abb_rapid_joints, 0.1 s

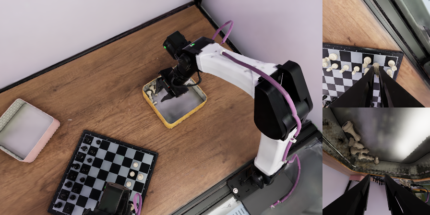R joints 6 116 86 -52 -33 91, 397 -167 78, 6 55 -83, -99 -9 -13, 30. L joints -50 77 44 -53 9 82, 120 123 60, -7 -14 -99, -74 67 -4, 9. Camera 152 -9 750, 29 -19 -94, -52 -86 2
T_ROB_R: MoveAbsJ [6.5,115.6,86.1,-51.7,-32.7,91.4], vmax, fine, tool0;
T_ROB_R: g_MoveTo 29.8;
T_ROB_L: MoveAbsJ [-50.2,76.9,44.4,-53.4,8.8,81.9], vmax, fine, tool0;
T_ROB_L: g_MoveTo 8.8;

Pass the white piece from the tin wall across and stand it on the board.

T_ROB_R: g_MoveTo 29.6;
T_ROB_L: MoveAbsJ [-50.4,78.3,43.5,-53.6,10.4,81.8], vmax, fine, tool0;
T_ROB_L: g_MoveTo 0.5;
